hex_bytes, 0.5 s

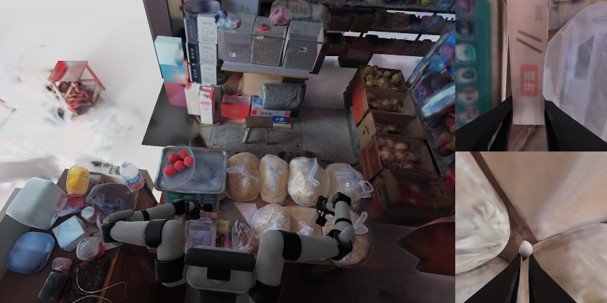R 538 1248 472, 6 98 21, -88 -5 48, 9. L -133 1289 440, 26 97 1, 1 0 -100, 34. Camera 1318, 2 83 55, 100 -2 0

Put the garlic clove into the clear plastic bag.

7F28247E08037FD803F10800800800800800800B0B
